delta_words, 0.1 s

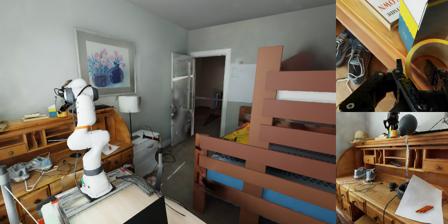R -1034 334 1522, -66 74 -14, -17 3 98, 38. Camera 971, 0 21 98, 100 0 0

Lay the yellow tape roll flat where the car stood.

R left 2 down 6 near 5 tipaway 1 cw 1 tipleft 2 close 1
